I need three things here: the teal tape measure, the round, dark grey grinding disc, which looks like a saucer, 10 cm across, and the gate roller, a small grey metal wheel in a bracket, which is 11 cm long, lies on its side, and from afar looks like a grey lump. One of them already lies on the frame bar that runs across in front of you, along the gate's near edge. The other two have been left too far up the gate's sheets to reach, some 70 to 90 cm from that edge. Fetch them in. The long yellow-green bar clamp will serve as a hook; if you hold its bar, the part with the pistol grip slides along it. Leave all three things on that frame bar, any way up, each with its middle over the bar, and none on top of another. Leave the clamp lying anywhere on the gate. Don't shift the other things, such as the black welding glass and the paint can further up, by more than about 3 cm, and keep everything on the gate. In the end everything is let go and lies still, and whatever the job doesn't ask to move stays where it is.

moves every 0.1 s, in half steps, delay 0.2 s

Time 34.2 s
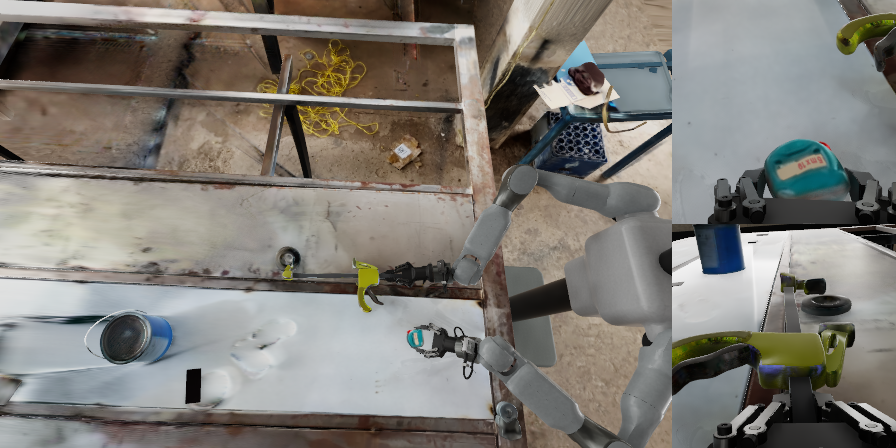C569 R536821319406533501502504600018e653757386 L567819264432571521530500596067e677759184

R401476487494498500490 L596498521502536500490
R417476490 L593498517502534500490e560472466
R433476489496500502490 L594498519502536500490e556472472
R463480489 L594496521502536500490
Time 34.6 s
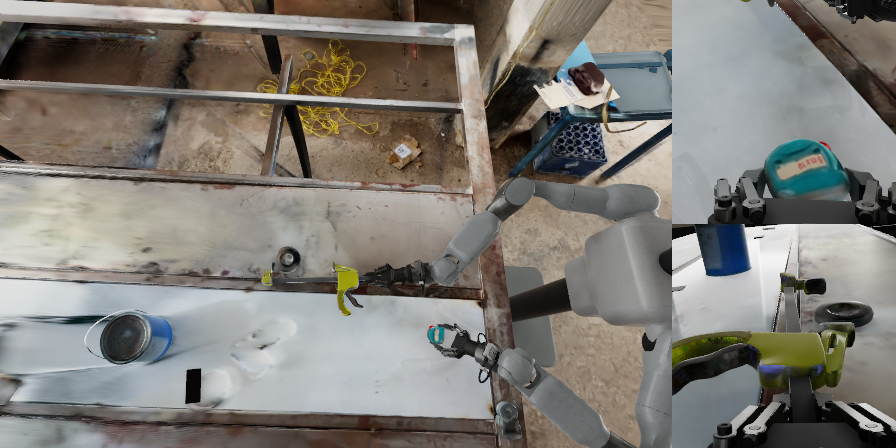C569 R516820316406535498501507600018e651762376 L588819268441571539556500583067e691756175

R486482495 L593498517502534500490
R494484498 L594498519502536500490
R494482500e502510504 L594498519502536500490
R494482500e502510504 L594496519502536500490
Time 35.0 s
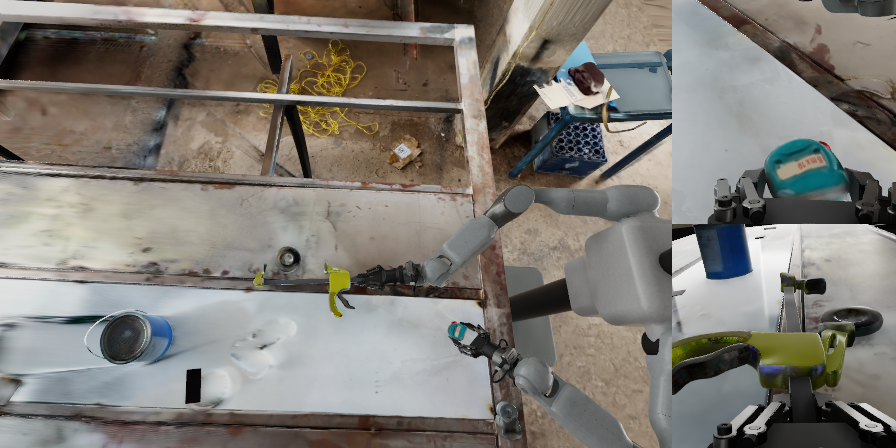C569 R512819315407535497500508600018e650763371 L605819271452571552574500568067e701753171

R496490502 L594496521502536500490
R498496506 L592496522502536500490
R498494504 L594498521502536498490
R498494502 L594498519502536498490
